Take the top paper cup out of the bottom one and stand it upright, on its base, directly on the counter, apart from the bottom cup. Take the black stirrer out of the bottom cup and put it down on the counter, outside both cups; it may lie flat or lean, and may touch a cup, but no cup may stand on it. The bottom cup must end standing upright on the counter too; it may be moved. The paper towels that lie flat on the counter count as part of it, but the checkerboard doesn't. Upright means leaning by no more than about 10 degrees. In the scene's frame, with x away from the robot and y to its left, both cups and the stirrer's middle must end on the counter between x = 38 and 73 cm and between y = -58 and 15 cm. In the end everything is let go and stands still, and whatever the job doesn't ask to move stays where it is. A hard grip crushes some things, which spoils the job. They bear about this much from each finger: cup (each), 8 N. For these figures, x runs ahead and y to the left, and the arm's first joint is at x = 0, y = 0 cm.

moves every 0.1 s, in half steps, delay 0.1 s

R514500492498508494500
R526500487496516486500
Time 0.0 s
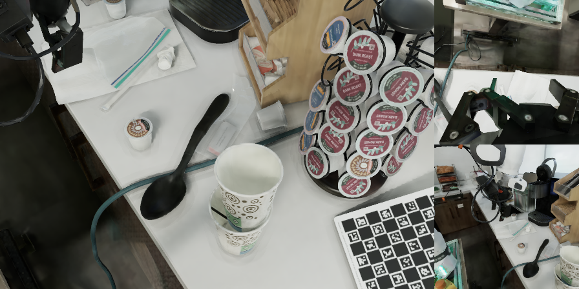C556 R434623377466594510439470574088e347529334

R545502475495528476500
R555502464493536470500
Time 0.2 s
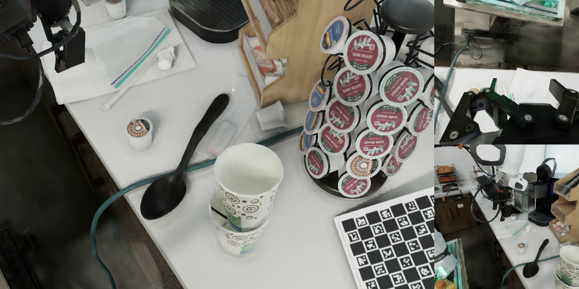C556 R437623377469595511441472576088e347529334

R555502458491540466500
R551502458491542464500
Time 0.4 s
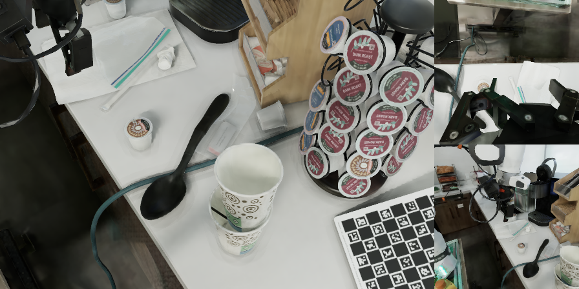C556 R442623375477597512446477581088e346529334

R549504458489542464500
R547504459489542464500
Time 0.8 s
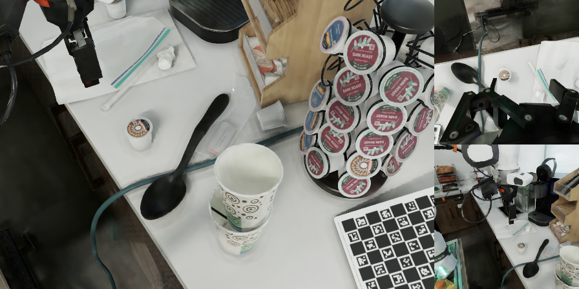C556 R452623369496599510462489592088e342529333

R549504460491542464500
R549504458491542464500
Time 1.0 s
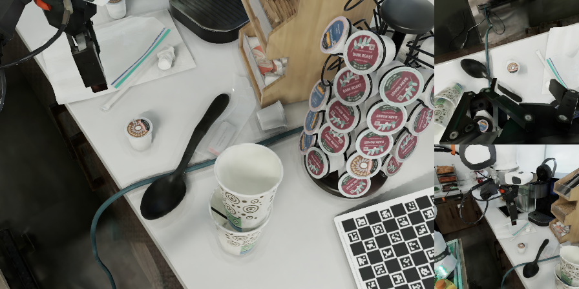C556 R457623367506599508471494595088e340529334

R547506457489542464500
R547506457489542464500
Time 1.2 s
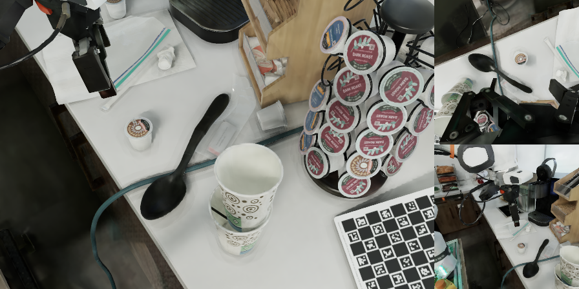C556 R462623364515599505481498598088e339530335

R547504459489542464500
R549504460491542464500
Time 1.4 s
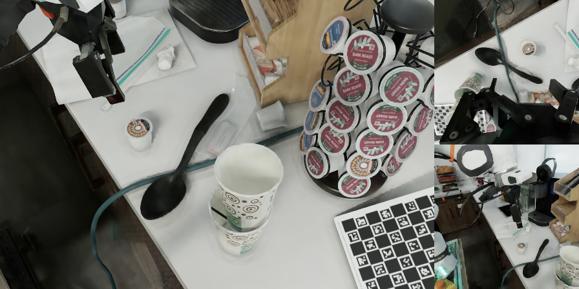C556 R467623361524597501491502600088e338529336

R549506458491542464500
R551508458491542466500
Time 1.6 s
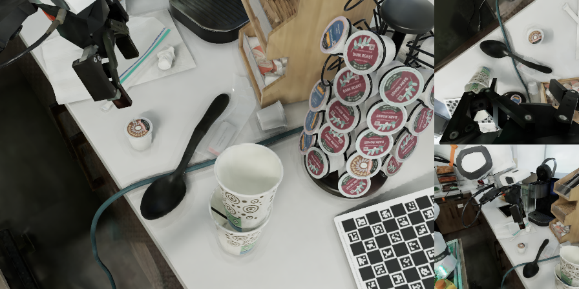C556 R471622359533594496502504600088e338529339

R553510458491542466500
R555510460491542468500
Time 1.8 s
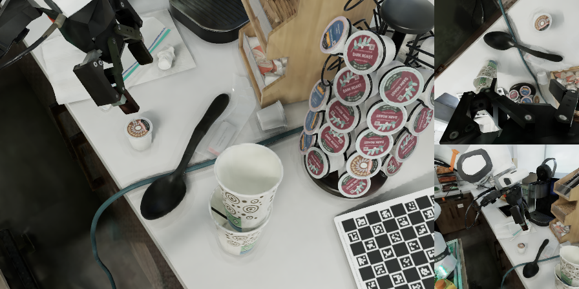C556 R475622356541591490513505599088e338529341

R557510460491540468500
R559510462491540468500
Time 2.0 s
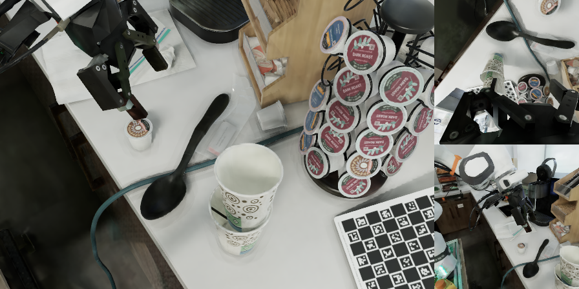C556 R480622353547587483525506597088e341528345

R541510471495528476500
R541506475495526478500
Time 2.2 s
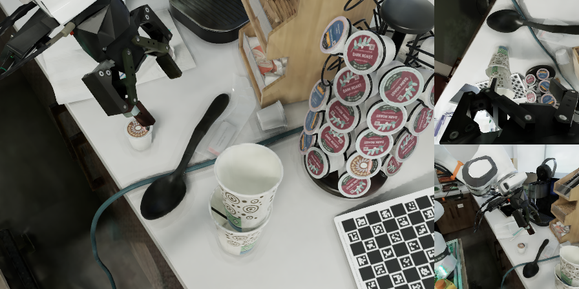C556 R484623350552582476534506594088e343528349

R541502475497526478500
R543498475495526478500
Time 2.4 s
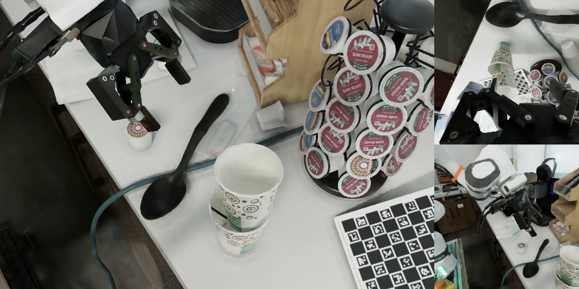C556 R486623349554579472540505591088e346528351

R533500483497518484500
R530502487498514488500
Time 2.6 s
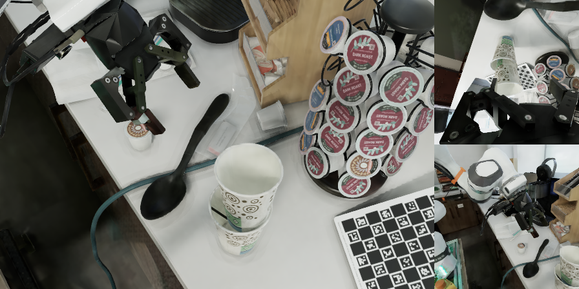C556 R489623347556576467547504588088e348528353

R528500487498512488500
R526500487498512488500
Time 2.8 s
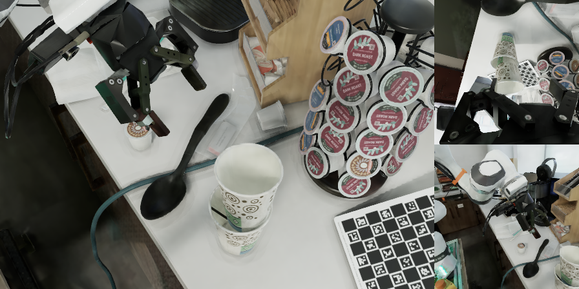C556 R490623346557574465550503587088e350528353

R524502485496512488500
R522502487496512490500
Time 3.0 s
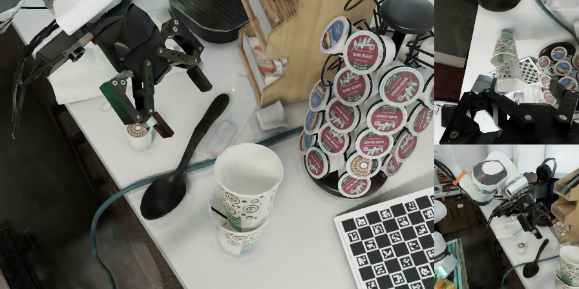C556 R492623345558572463552502585088e352528354

R522502485496512490500
R520500485496512492500
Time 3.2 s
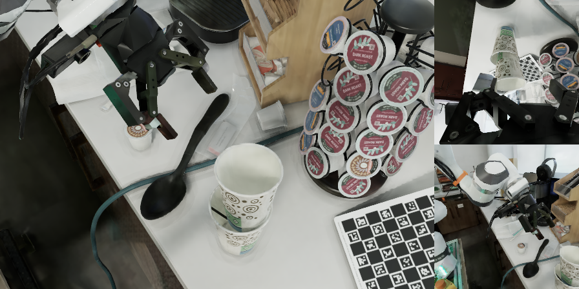C556 R494623345559571461554500584088e353528354

R514500486496510494500
R508500490496506498500
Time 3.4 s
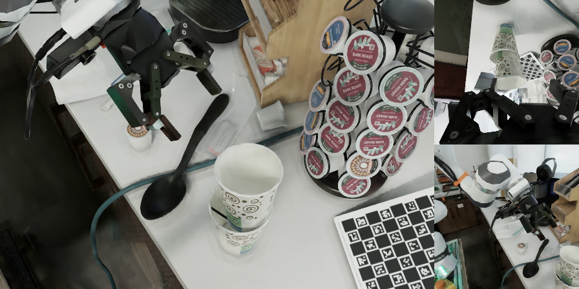C556 R495623344560569460556499583088e355528354

R504500492
R502498492
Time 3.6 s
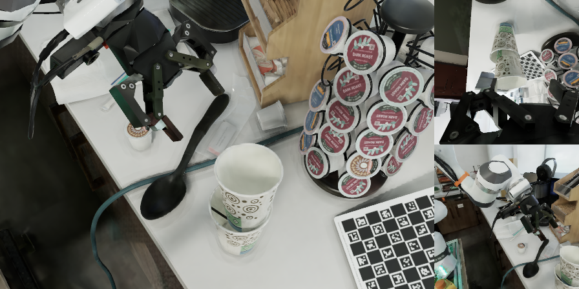C556 R495623344560569459557499582088e355528354

R500498492
R500500494
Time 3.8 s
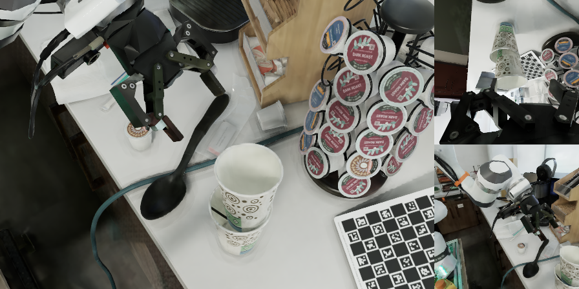C556 R496623344559569459558499582088e355528354

R500500496
hold
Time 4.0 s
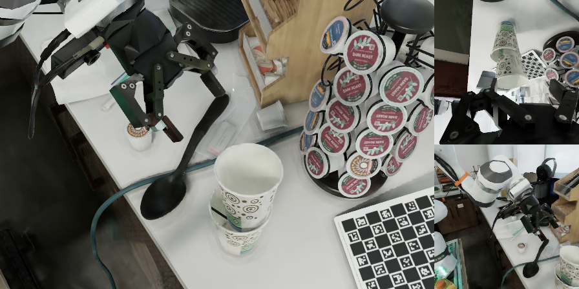C556 R496623343559568458558500581088e356528354

hold
hold
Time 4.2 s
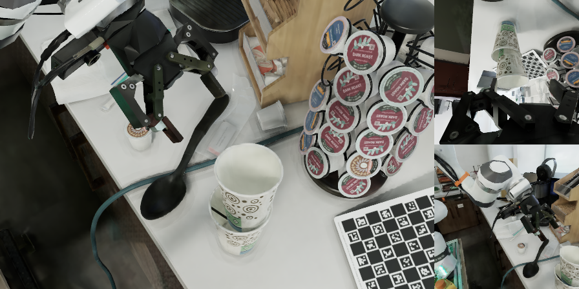C556 R496623343559568457558500581088e356528354

hold
R514516484494504496500
R529534471486510492500
R543552459482512489500
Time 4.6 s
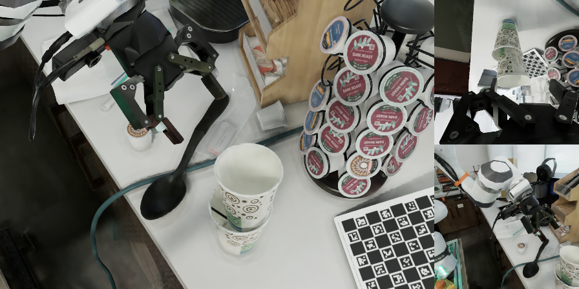C556 R496623342560566455559502581088e357528354

R553562458482512489500
R555560460484512492500
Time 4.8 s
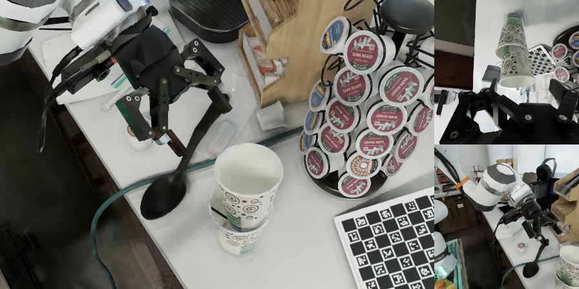C556 R498627338560561449562505578088e362528353

R545544475492508496500
R539536481496504498500
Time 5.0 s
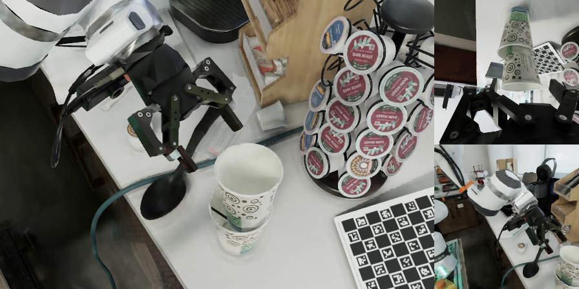C556 R502631335560557444565507576088e368529351

R533528481
R527526479
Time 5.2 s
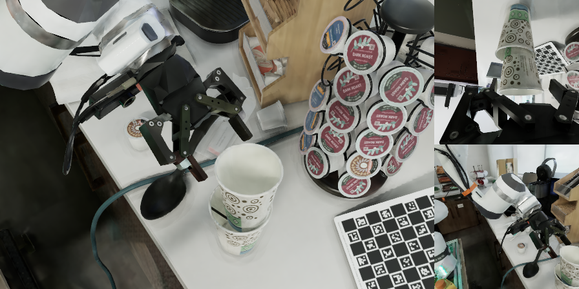C556 R505633333560556443566507575088e373530349

R521526481500502500500
R517524483
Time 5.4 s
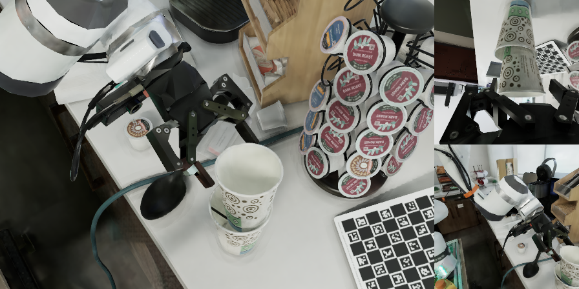C556 R507634331560555442566507575088e376531348

R512522486
R510520486
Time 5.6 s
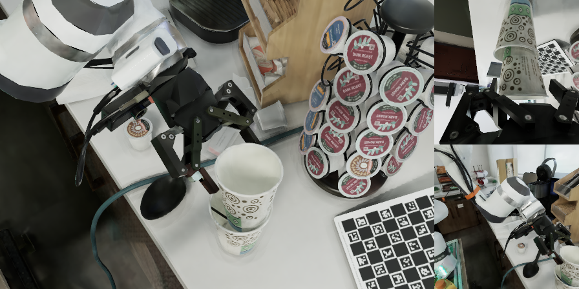C556 R508636330560555442566507575088e378531347

R508518486498500502500
R508518486
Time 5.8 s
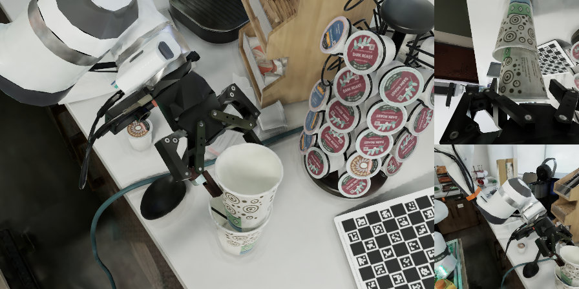C556 R509637329560555442566507574088e379532346

R506518488
R502516492
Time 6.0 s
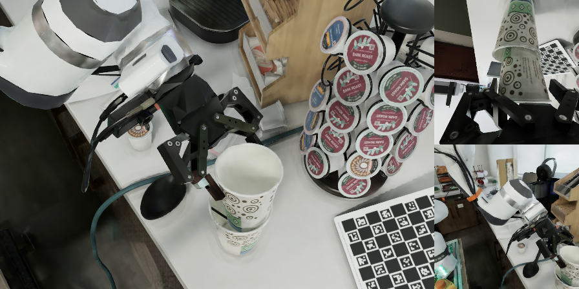C556 R510637329560554441567507574088e380532346

R500512494
R496510496
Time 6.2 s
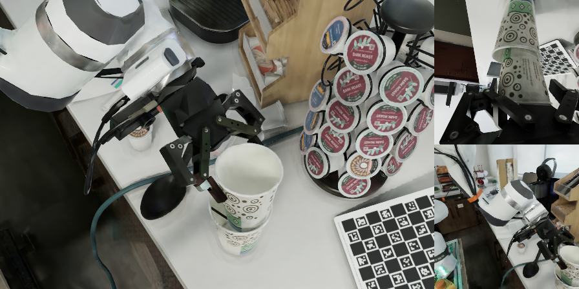C556 R511638328560554441567507574088e381533345

R496508496
R494508496
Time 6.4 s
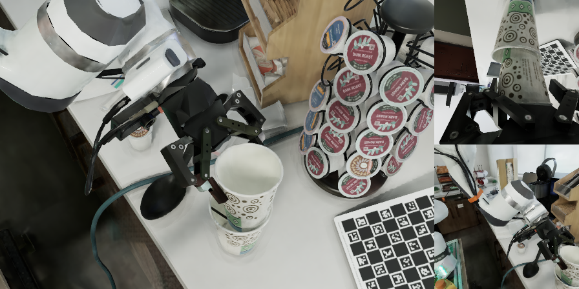C556 R511638328560554441567507574088e381533345

R494508496
R494508498
R496506502
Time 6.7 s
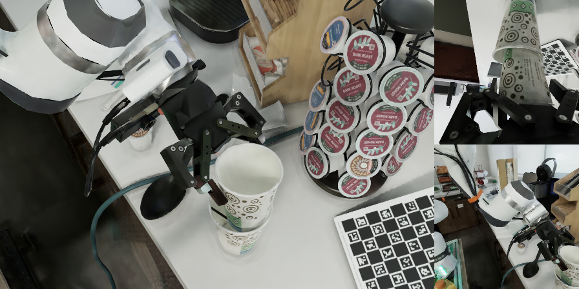C556 R511638327559554441567508574088e382533345

R496504506
R496502506
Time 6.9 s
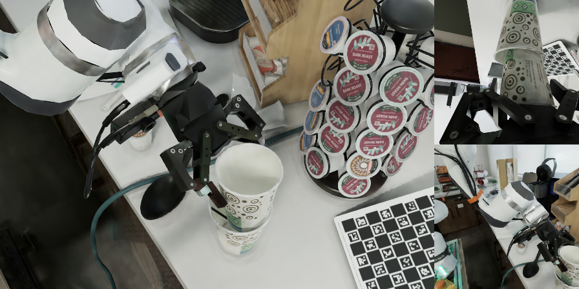C556 R511639327559555441567508574088e382533345

R496500506
R496500504
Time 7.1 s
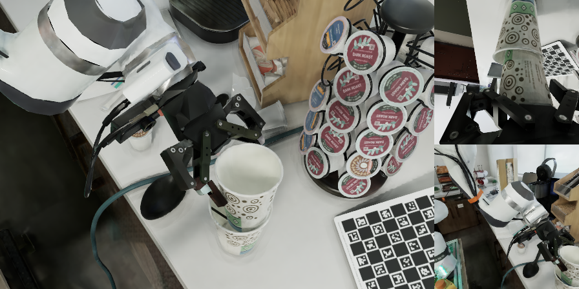C556 R511639327559555441567508574088e382533345

hold
hold
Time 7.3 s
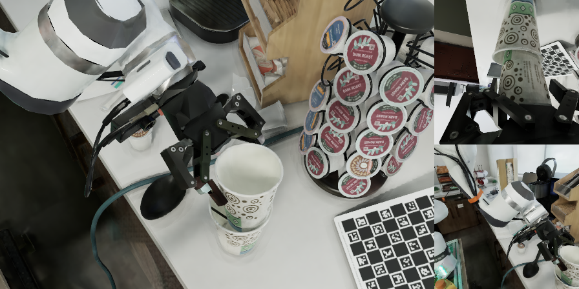C556 R511639328559555441567508574088e382533345

hold
hold
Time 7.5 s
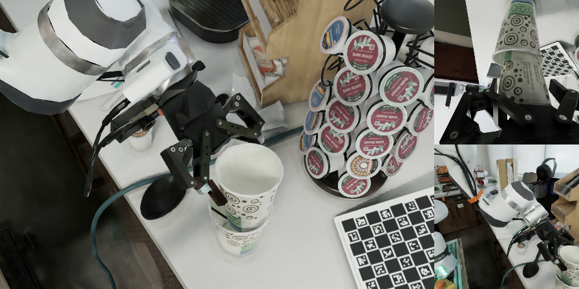C556 R511639328559555441566508574088e382533345

hold
R498496498
R498496498
R498496498
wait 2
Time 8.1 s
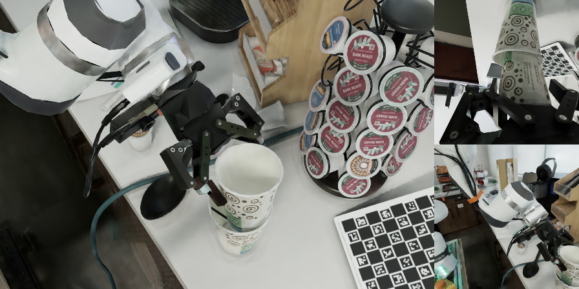C556 R510639328559555441566508574088e382533345

hold
hold
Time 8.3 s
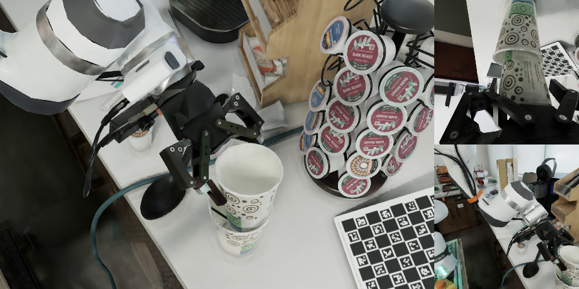C556 R510639328559555441566508575088e381533345

hold
hold
R500502500500500500490
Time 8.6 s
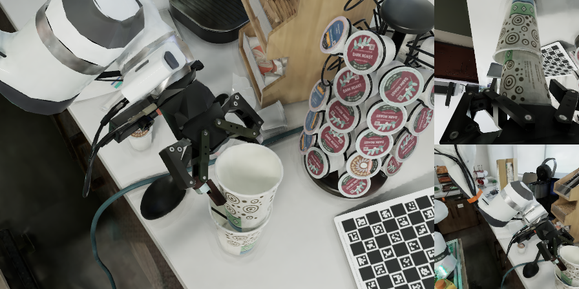C556 R510639328559555441566508575088e381533345

R500502500500500500489
R500502500500500500493
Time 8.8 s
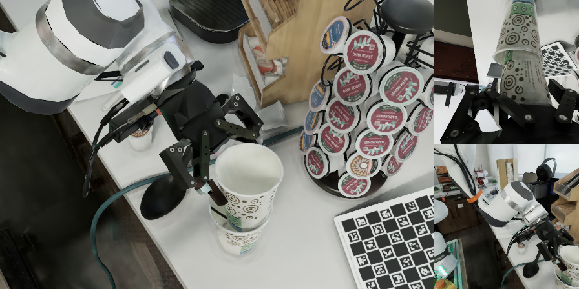C556 R510639328559555441566508575082e381533345

hold
hold
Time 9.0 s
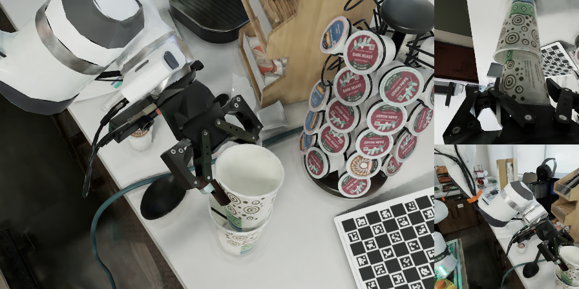C556 R510639328559555441566508575078e381533345

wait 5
R500488500
R500474502
R500448502
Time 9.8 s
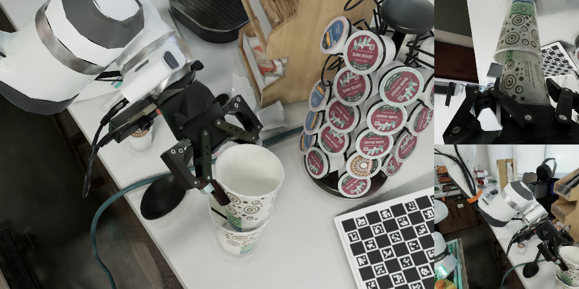C556 R510639328560555441566508575078e381532345

R500426504
R500412504
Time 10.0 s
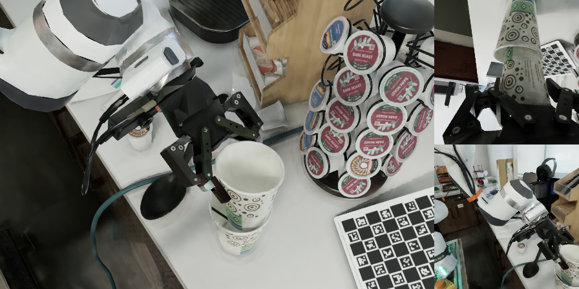C556 R510636328559555441566508575078e380532346

R500408504
R500432502
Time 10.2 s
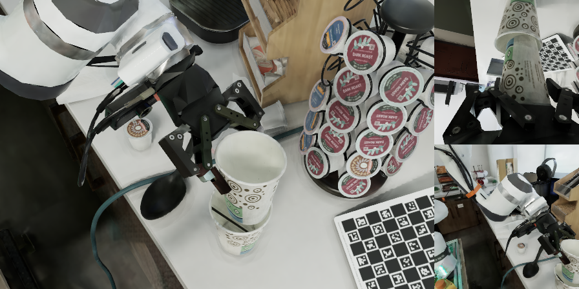C556 R510630328559555441566508575078e376531347

R500460502
R500482500
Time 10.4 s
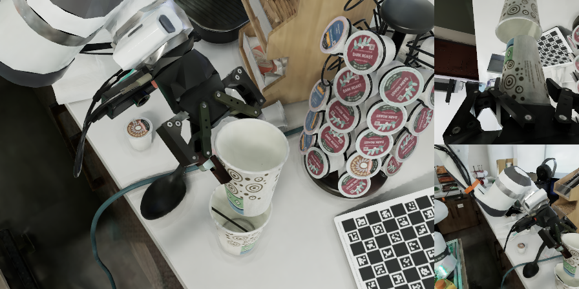C556 R510625328560554441566508575078e373530348

R498496500
hold
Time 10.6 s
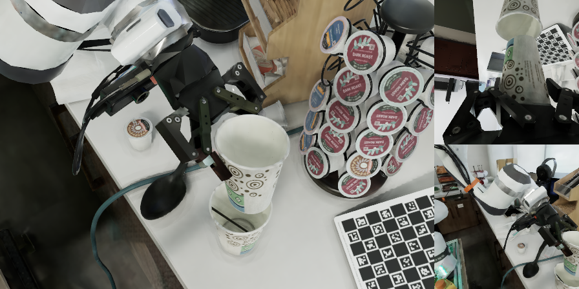C556 R510624328560554441566508575078e372530349

hold
hold
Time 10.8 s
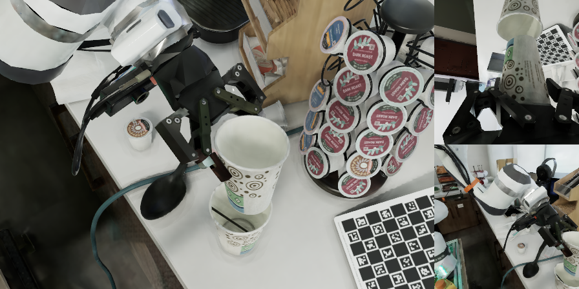C556 R510624328560554441566508575078e372530349

R500498504
R502496504
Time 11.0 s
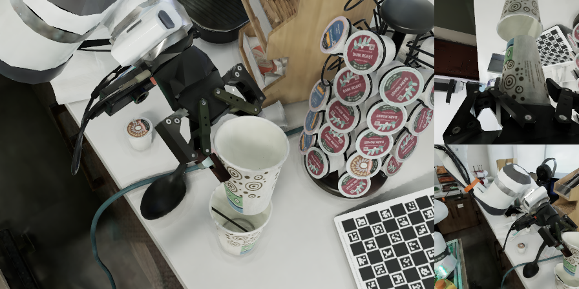C556 R510624328559555441566508575078e372530349

R502496502
hold
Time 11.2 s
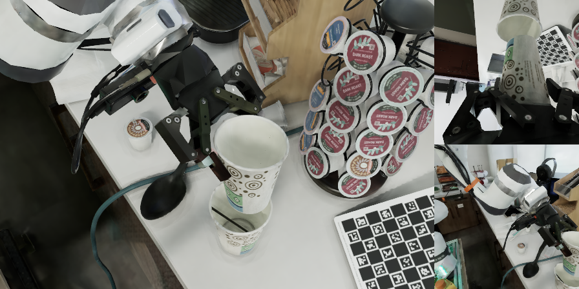C556 R510624328559555441566508575078e372530349

hold
hold
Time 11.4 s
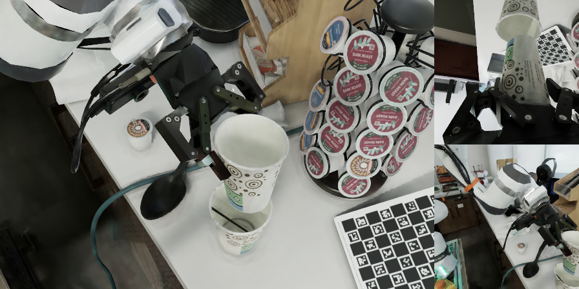C556 R510623328559555441566508575078e372530349

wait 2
R493500524502500500500
R486500550504498500500
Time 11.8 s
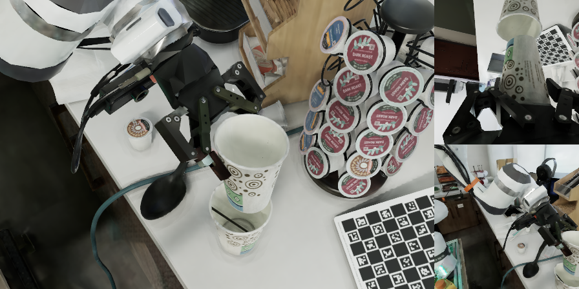C556 R510623329559555441566508575078e372530349

R476500573
R467500587502496500500
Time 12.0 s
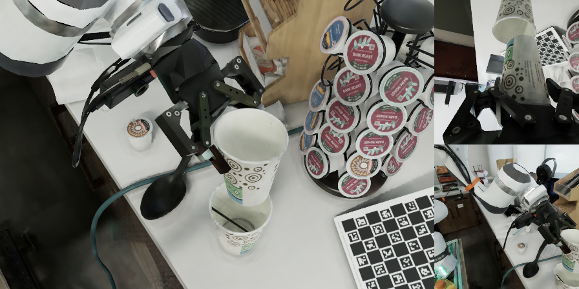C556 R510624332560556443566507575078e372530349

R461500587500496500500
R457502585500496500500
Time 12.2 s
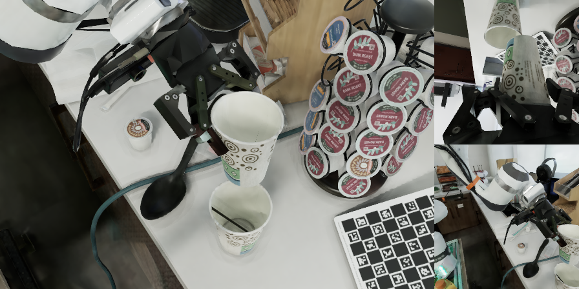C556 R509624340561557445564505577078e370529351

R455506583
R456508579500500500500
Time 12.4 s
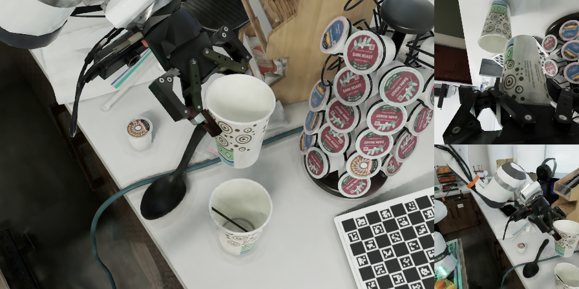C556 R506624347562558447562505578078e369529352

R457514581500500500500
R457520581502500498500
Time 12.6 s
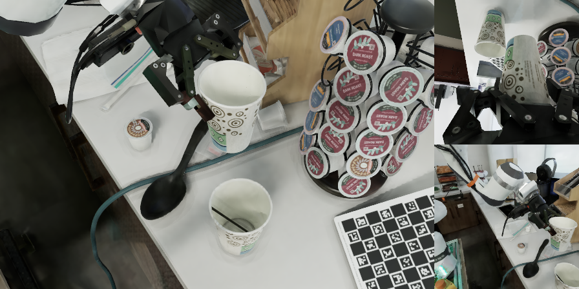C556 R504625354562559448561505579078e367529353

R460522579
R460528577502502496500
